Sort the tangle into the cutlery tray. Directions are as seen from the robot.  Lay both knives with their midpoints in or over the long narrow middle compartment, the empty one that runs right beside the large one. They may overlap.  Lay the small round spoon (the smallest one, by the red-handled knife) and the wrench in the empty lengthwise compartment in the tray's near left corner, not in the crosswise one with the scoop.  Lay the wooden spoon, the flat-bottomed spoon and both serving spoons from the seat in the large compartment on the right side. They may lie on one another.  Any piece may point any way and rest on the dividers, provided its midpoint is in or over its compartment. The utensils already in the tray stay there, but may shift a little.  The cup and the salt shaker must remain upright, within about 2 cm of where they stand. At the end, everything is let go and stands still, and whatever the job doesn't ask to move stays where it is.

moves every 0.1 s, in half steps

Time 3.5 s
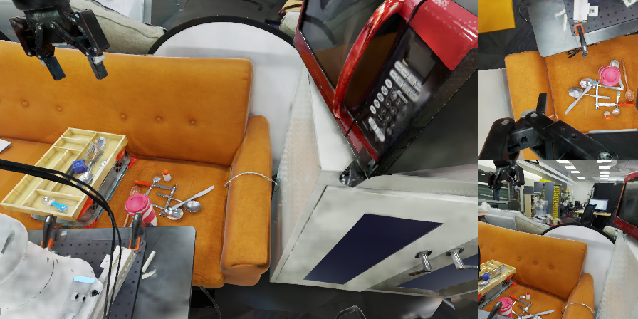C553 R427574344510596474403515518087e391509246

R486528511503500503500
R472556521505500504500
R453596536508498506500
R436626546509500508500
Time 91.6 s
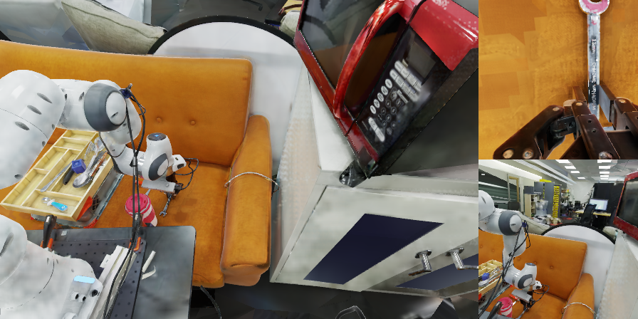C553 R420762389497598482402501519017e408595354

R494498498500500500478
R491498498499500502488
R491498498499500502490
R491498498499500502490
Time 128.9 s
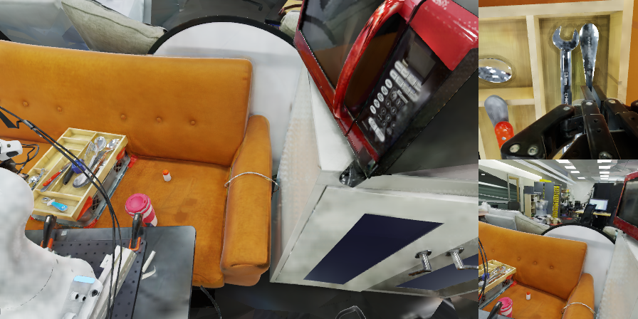C553 R279726378498599490401500517007e334574329

R502506507
R502502507503498500514
R502500507503498500511
R502500507503498500511
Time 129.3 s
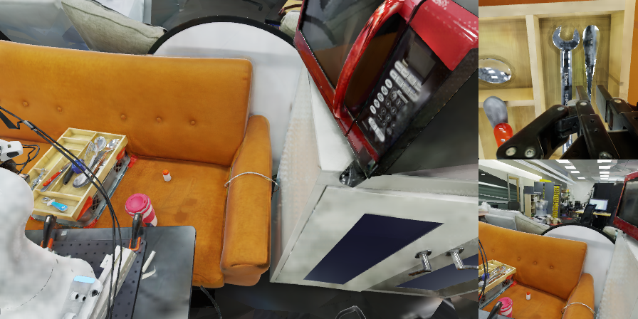C553 R279726378498599490401500517017e334574329

R502500507
R503500505
R502500504
hold
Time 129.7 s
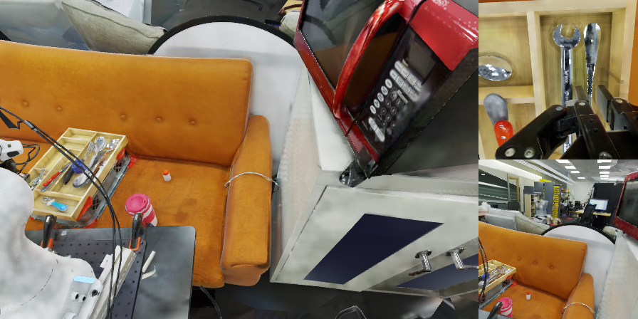C553 R280726379499600490401500516017e334574329

hold
hold
hold
hold
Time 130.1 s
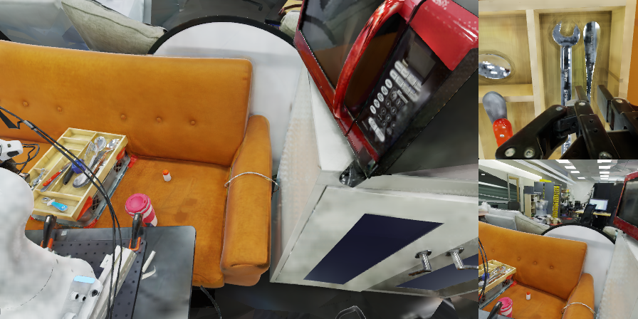C553 R279726379498600491401500516017e334574329

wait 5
R501468498
R501438498
R506394499
R513356500
R536334509508500496525
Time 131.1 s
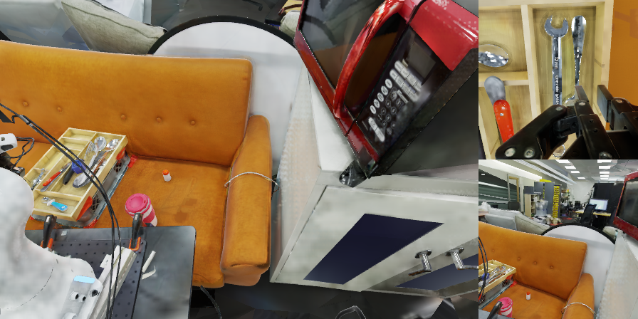C553 R278716383497600494401498516018e335567328

R563328515516500493525
R586338518522500489540
R593350519526500490535
R587370514525500492540
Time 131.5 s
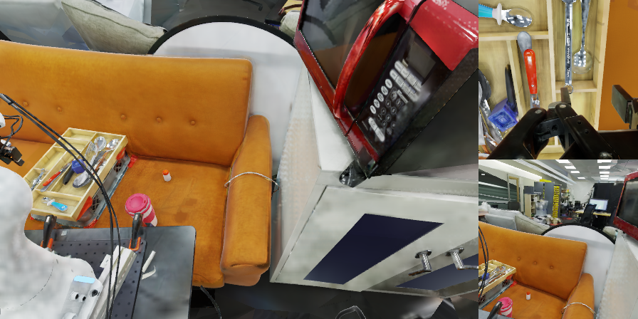C553 R286694391500600506401499516052e338549322

R581384509521500494531
R566406502517500495531
R555420499513500497522
R538446492508500499513
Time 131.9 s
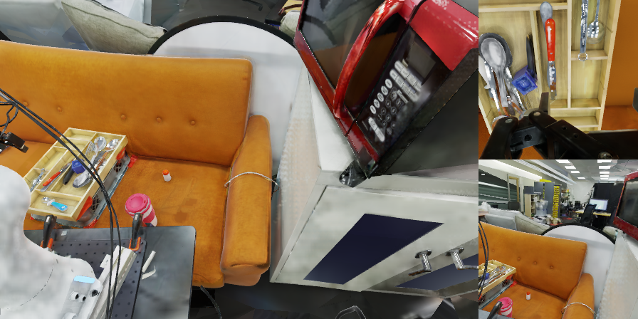C553 R293683394503599516401500516084e340539316

R526466487
R515480484
R513486484
R510488488
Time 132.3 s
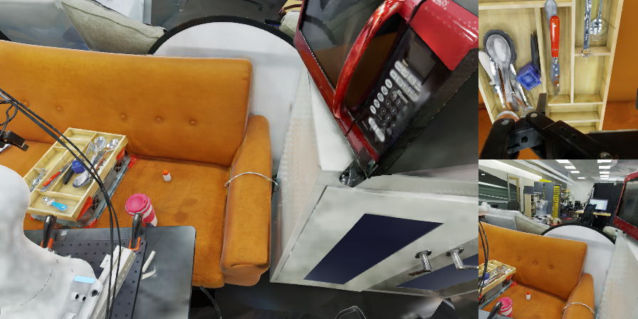C553 R296680394503598518401500516087e341537315

R509486489
R508486491
R504488493
R502492494
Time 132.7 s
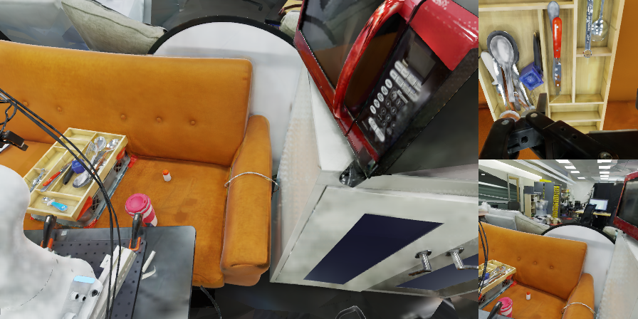C553 R296678393503598518401500516087e342535314

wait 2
R500504503
R500504503
R499504504
R499504504
R497504503
R497504503
R497504503
R497504503
R497504503
R497504503
R497504503
R497504503
R497502503
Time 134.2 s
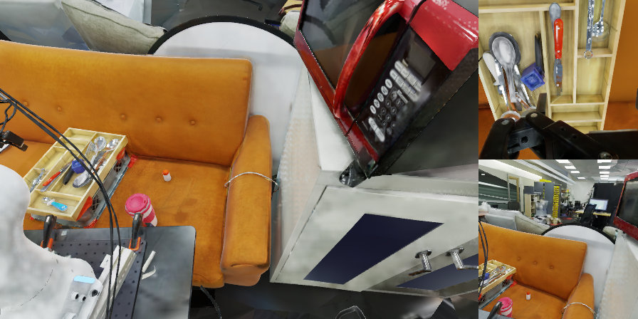C553 R297678392503598517401500516087e342534314

R497502503
hold
hold
hold
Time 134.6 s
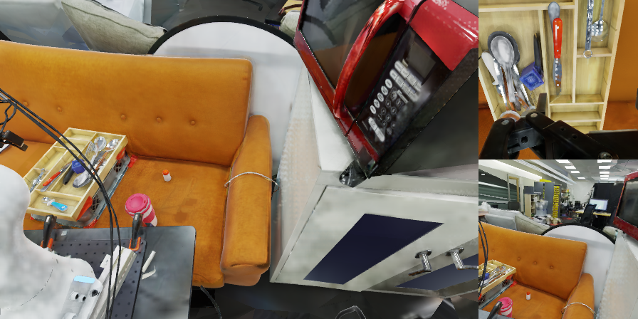C553 R296679393503598518401500516087e342535314

hold
hold
hold
hold
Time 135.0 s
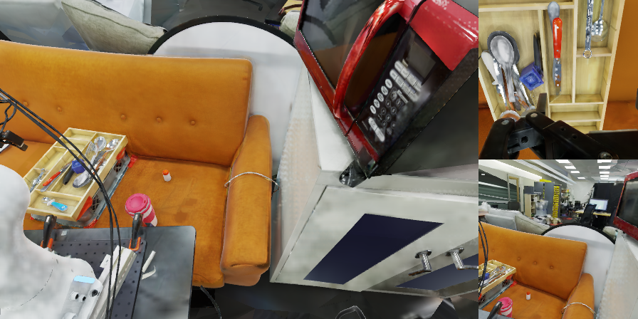C553 R296679393503598518401500516087e342535314

hold
hold
hold
hold
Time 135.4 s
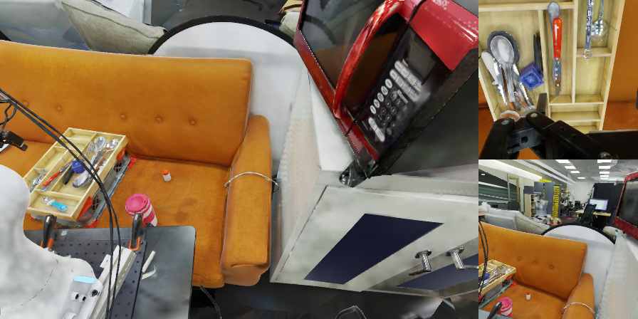C553 R296679393503598518401500515087e342535314

hold
hold
hold
hold
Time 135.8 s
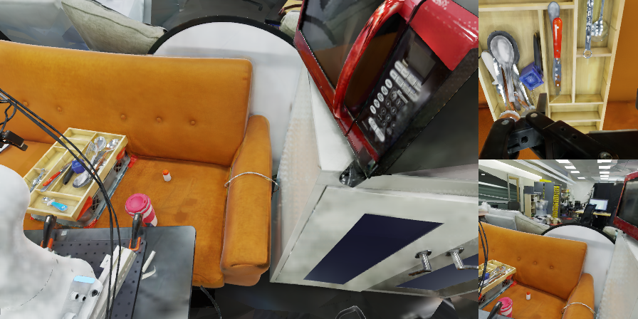C553 R296679393503598518401500515087e342535314

done
